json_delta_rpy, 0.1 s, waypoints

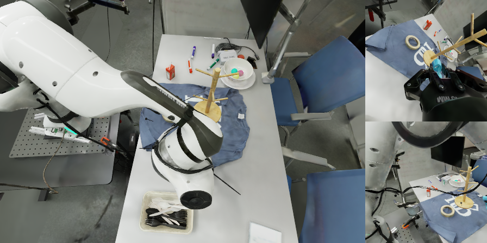R 598 -147 227, 13 77 -63, 75 34 57, 33. Camera 521 -421 856, 3 45 -89, 100 -6 0

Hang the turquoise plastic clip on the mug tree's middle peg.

{"arm": {"position": {"x": 42.0, "y": 32.6, "z": 40.0}, "rotation": {"roll": 6.9, "pitch": 23.3, "yaw": -16.7}, "grip": 0.35}}
